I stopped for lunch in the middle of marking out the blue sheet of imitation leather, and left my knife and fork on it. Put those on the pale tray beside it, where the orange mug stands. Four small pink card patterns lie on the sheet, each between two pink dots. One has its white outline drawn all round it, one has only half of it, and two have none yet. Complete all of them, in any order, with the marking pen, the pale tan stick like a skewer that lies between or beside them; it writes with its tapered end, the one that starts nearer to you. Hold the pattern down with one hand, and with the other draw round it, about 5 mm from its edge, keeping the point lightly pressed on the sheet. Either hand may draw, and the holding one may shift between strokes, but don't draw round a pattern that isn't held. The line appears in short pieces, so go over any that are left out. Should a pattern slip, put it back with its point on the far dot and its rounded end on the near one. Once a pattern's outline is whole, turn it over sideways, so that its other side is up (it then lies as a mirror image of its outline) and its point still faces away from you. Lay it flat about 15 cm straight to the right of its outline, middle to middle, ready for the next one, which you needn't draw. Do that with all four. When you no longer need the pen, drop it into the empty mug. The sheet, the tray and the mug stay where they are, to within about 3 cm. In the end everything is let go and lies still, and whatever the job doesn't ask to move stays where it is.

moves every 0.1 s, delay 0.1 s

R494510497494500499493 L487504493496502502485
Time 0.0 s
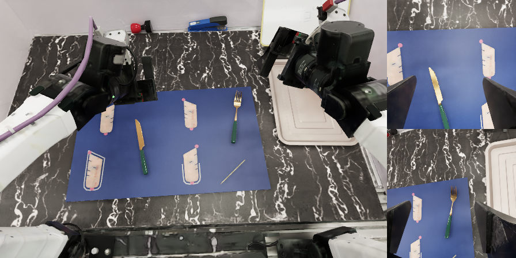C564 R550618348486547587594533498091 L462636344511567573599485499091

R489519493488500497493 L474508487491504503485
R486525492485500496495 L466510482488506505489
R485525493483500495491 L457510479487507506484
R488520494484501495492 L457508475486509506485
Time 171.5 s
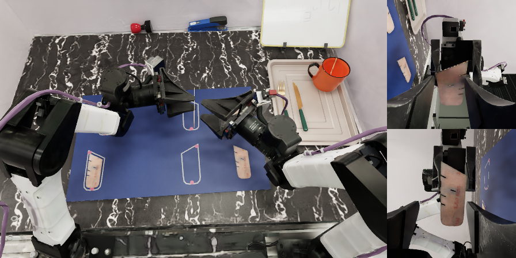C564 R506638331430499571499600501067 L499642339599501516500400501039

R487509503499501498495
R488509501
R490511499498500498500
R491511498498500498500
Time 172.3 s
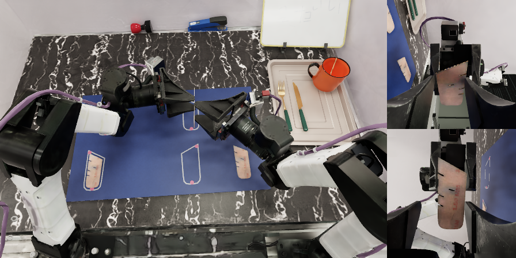C564 R502639330429499570499600500059 L499642339599501516500400502039

R496510500
R496509500
R496509500
R497507500
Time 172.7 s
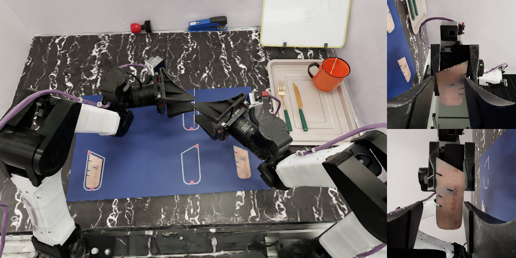C564 R502640330429501571500600499057 L499642339599501516501400502039

R499504500
hold
hold
hold
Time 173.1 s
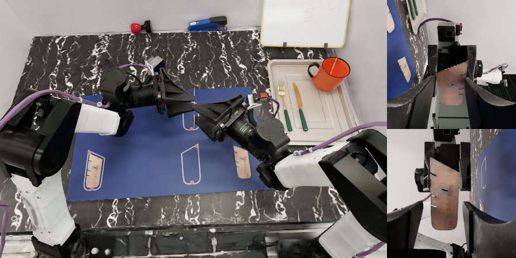C564 R501641331430502571500600498057 L499642339599501516501400502039

hold
R499500500500499500490
R499500500500499500490
R499500500500499500492
hold
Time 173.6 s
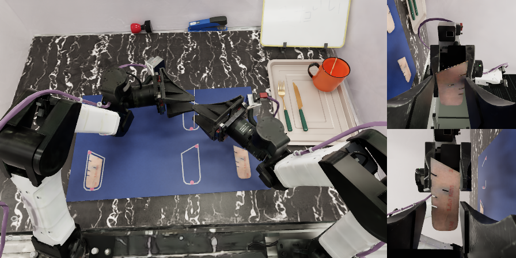C564 R501641331430501571500600498047 L499642339599501516501400502039

hold
hold
R500501499500500500487
R500500500500500500487
R501500500500500500490
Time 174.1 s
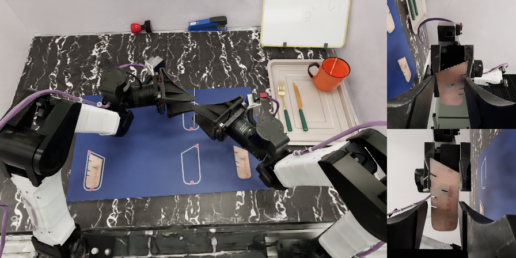C564 R501641331430502571501600498038 L499642339599501516501400502039

hold
hold
hold
R500499500500500500506
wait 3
L500500500500500500514
L500500500500500500514
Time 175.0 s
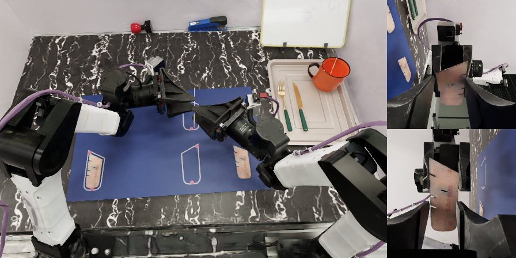C564 R501641331430502571501600498038 L499642339599501516501400502046

L500500500500500500511
hold
hold
hold
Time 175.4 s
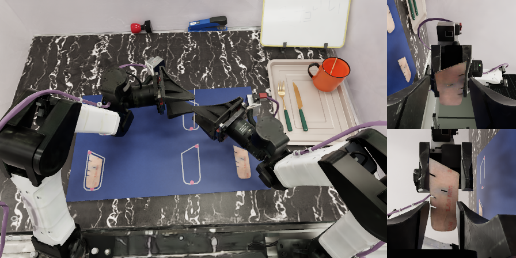C564 R501642331430503571501600497038 L499642339599501516501400502053

R501498500
L500499500500500500508
L500500500500500500508
L500500500500500500506
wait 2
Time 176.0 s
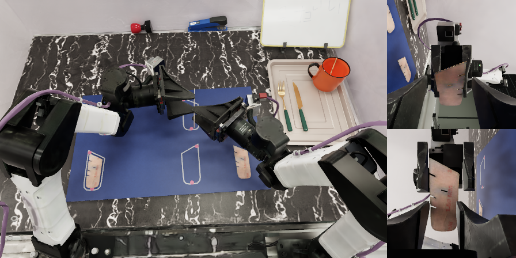C564 R501642331430502571501600497038 L499642339599501516501400502060

hold
L494500501
L488500500
R502501502501500492500 L475500500
R505504504501499484500 L462499501
R506506506502499479500 L453498496501499506500
R507508507501499477500 L451497488503499511500
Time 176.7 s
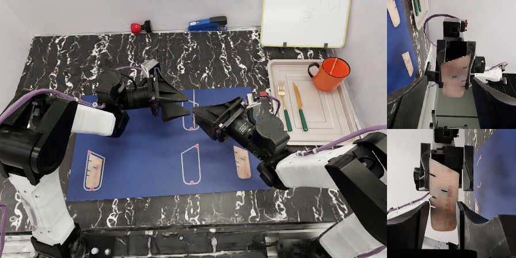C564 R502640331429506570509600500038 L491645339599503517502400505060

R507517507499500478500 L459496480503501514500
R508526506496500474500 L466501479502502519500
R509527506496500472500 L471514480498502523500
R510524507497500470500 L470524481494502527500
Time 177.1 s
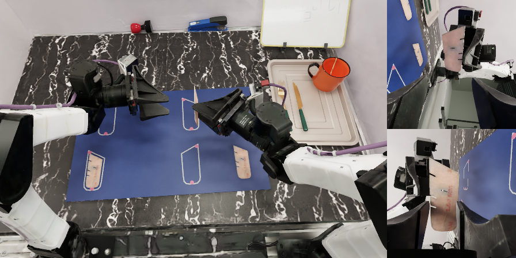C564 R503642333431520570529596502038 L481641335597516518516401498060

R511521508499500469500 L466524481494501529500
R511523508498501468500 L461522479496500531500
R510526507498502466500 L457521475497499533500
R507527506498502466500 L457520473497500533500
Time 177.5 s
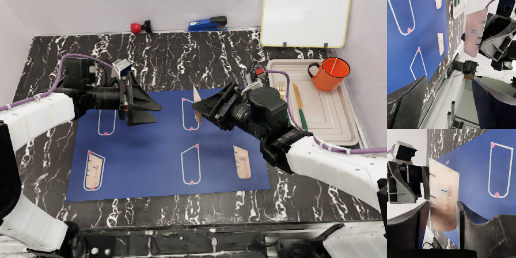C564 R504644336437535570552585504038 L472647331590540518541409501060

R504526505498502466500 L458519474497500532500
R495529505498501466500 L459517477497500531500
R490534507497502465500 L458515479498500530500
R481542508496502465500 L458512481498500530500
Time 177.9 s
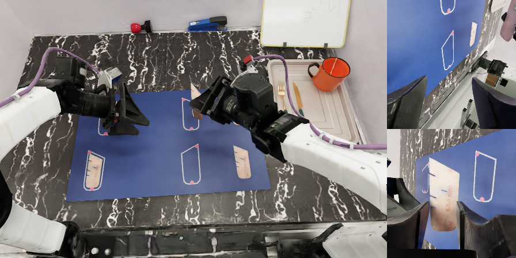C564 R501644339448547571572569507038 L462653324575564516565424502060

R476545507496503465500 L458510483499499529500
R485538505497504472500 L467506488499499522500
R484534505498504473500 L468506489499499521500
R483531506498505473500 L468507489499499521500
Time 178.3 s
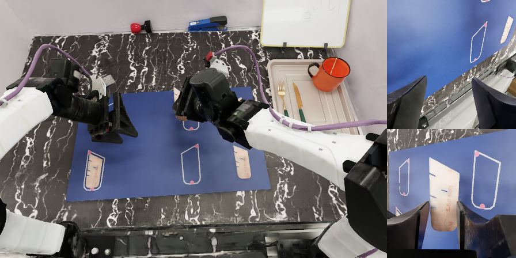C564 R490651340459560569587549508038 L453656319558580516581441501060

R482527509499505475500 L470506490499498519500
R476530506499504473500 L469506489499498521500
R479535502498504471500 L467507486499498522500
R487532504498504474500 L471508486498498520500
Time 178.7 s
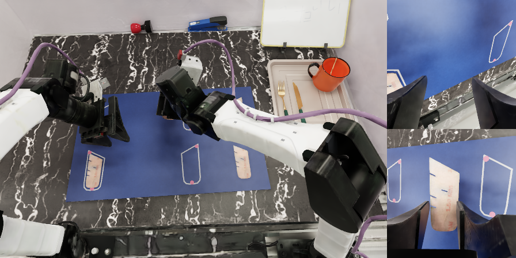C564 R477654344472565571595531508038 L445658317540590518591459501060

R491533502498504476500 L470511483497498522500
R497534499498504476500 L470512481496498524500
R496531502499504478500 L464515478496498526500
R494531501499504479500 L461515476496499525500
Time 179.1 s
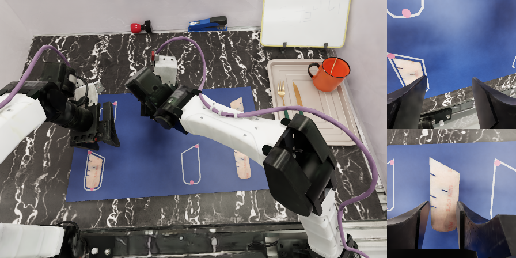C564 R470658346482568571598518508038 L437661314521596518597478502060

R501529497498503482500 L467511481497499519500
R505529497498503483500 L468510483497499517500
R508528497498503484500 L471509485498499515500
R505527499499503485500 L471509485498498514500
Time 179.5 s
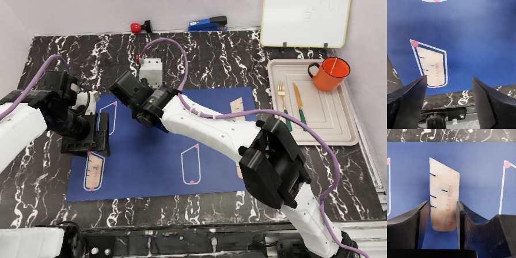C564 R467661347487570570599511508038 L431664310509598517600491501060

R506525498499503487500 L477506489498498511500
R509528495499503489500 L483502496499498508500
R511528494499502490500 L488501498499498505500
R510527496500503492500 L491501498499498504500
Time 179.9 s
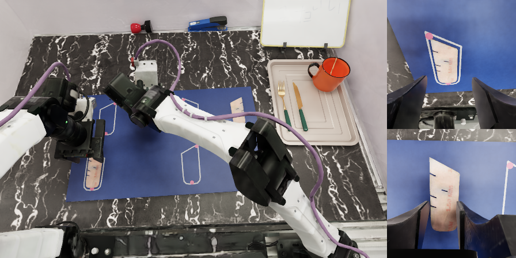C564 R466664347490571570599507508038 L427665307502599516600498501060

R510530497500503492500 L492501498499498503500
R510530497500503492500 L493501498499497502500
R509531497500502492500 L494501498499498502500
R509533497500502492500 L496501498
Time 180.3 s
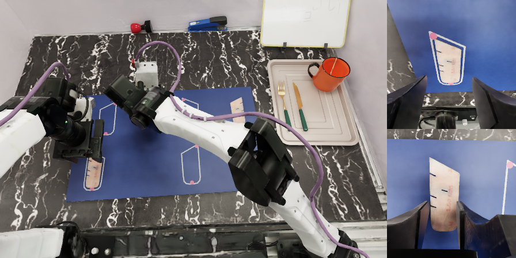C564 R466666347490570570600506507038 L426665307500599516600500502060

R509534496500502492500 L498501498
R509532496499502492500 L499501498
R509528496499502492500 L500501498
R509525496500502493500
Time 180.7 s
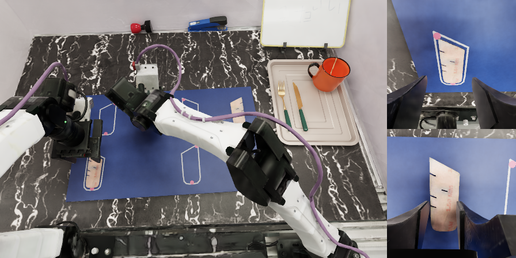C564 R466668347491571570600506507038 L425665307499599516600501503060

R509524496500502493500
R509523497500502493500
R508519497500502493500
R506514498500502495500
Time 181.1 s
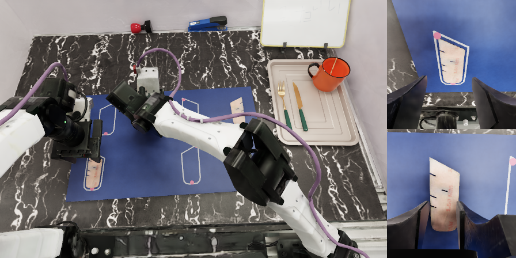C564 R467672346494571570600502507038 L425665307499599516600501503060

R505507498500501497500
R503501499
R502499500
R503499500
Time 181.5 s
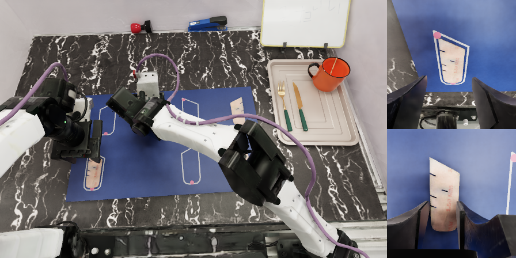C564 R468674346496570571600499506038 L425665307499599516600501503060

R502499500
R502499499
R502499499
R502499499
R502499500
R502499499
R502499499
R501499498
R501499499
hold
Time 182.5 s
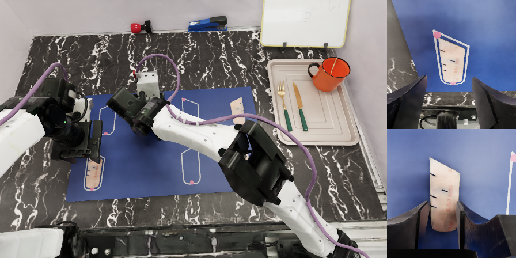C564 R468674346496570571600500506038 L425665307499599515600501503060

hold
R501499498
R501499498
hold
R501499499499500500517 L502510501
R500499499499500500517 L503520501500499499500
R499499499499500500514 L503525501
R495500500 L503524505500499499500
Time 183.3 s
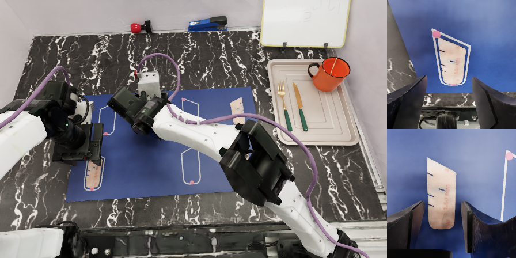C564 R469674345498571570600497505054 L425670305499599512600501503060

R495485501 L504516509
R495470501 L504512511503500499500
R499463498 L504510508503500499500
R501460497503500504500 L504509507503500499500
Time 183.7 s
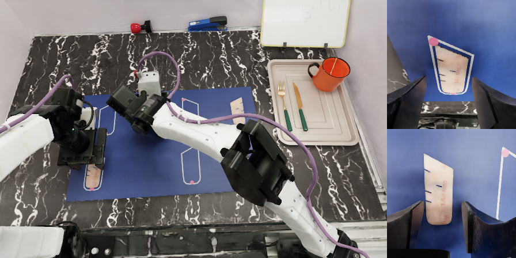C564 R470670344499573568600495506054 L425675305499599511600501503060

R509464491503500504500 L502508508504500499500
R513463488504500505500 L501508510506500500500
R515462484505500506500 L501507510506500500500
R514464483506501508500 L501506509505500500500
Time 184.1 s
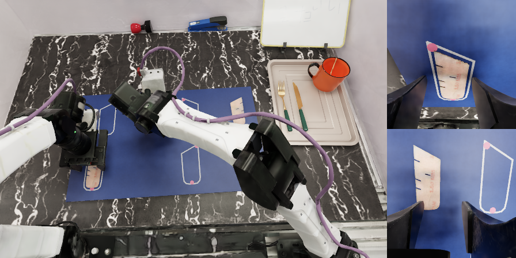C564 R479664338502575566599492506054 L425677305499599512600501503060

R514470489505500516500 L501507509504500500500
R512474496504499524500 L501508509504500499500
R511476503503499531500 L501510509504500499500
R508473511503499535500 L502511509504500500500
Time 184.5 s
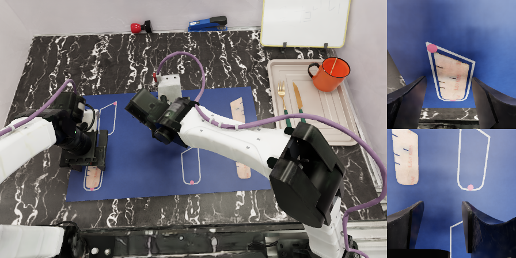C564 R488663330495577564600499508054 L425677305499599512600501503060

R507471516503499537505 L501509509504500500494
R504471515503497538505 L501506508504500500494
R502471512503496538506 L501506509504500500486
R502471511503496538500 L500505508504500500489
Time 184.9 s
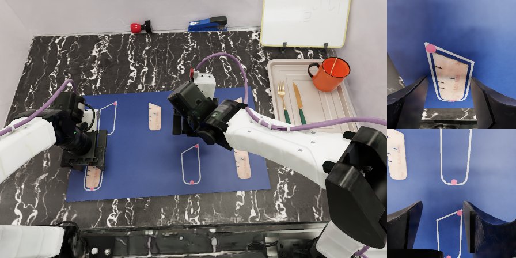C564 R499661331477577560597525505059 L425677305500599512600500503053

R503469511504496538500 L500502508504500500482
R504468510504495537500 L500502508504500501489
R505467510505495537500 L500503508504500501491
R505465510505494537500 L500502507504500501500
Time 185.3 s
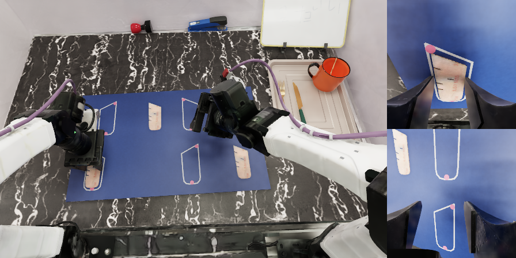C564 R508660330457571557586551501061 L426677305500599513600500503039

R507465509505494536505 L500487507503500501500
R508464508505494536505 L500472507503500501500
R507463507506493535506 L508463511504500496506
R506463506506493535500 L516456516505500491500
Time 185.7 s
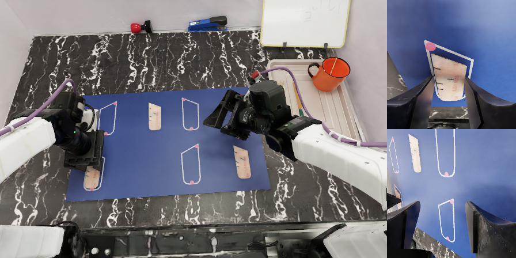C564 R516658330441559554569572497066 L426674305500599511600500503039

R504462506507493535500 L528459520505500484500
R502462505507493535500 L538466519503500478500
R500461505508492534500 L545471519502500473500
R498463505507492533500 L549473520502501471500
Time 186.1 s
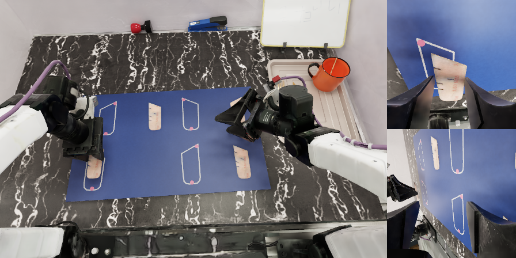C564 R521653330426541553546589495067 L433665310514598515599485504039

R488465504506492532500 L552474521501501470500
R479466503505493531500 L553472522502501469500
R466463502506493531500 L554470524503501469500
R459461502506494532500 L555469524503501468500
